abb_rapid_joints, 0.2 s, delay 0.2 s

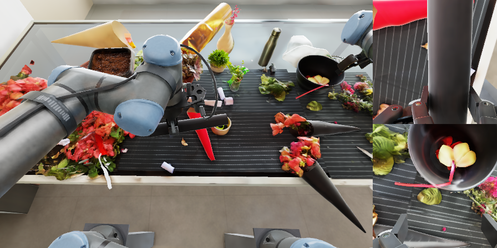R joints -104 -110 -83 -64 89 -31, 626 -608 239, 21 -8 -97, 25 -96 14, 88. L joints -105 -82 -114 -74 90 62, 368 68 211, 0 0 -100, -98 -21 0, 45. Camera 74 9 744, 50 2 -86, 3 -100 -1
T_ROB_R: MoveAbsJ [-104.2,-109.7,-83.3,-64.3,88.6,-30.6], vmax, fine, tool0;
T_ROB_R: g_MoveTo 87.6;
T_ROB_L: MoveAbsJ [-105.3,-82.1,-113.7,-74.1,90.0,61.9], vmax, fine, tool0;
T_ROB_L: g_MoveTo 45.4;

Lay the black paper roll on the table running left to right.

T_ROB_R: g_MoveTo 87.3;
T_ROB_L: MoveAbsJ [-101.8,-83.7,-119.4,-66.7,90.0,68.1], vmax, fine, tool0;
T_ROB_L: g_MoveTo 32.9;
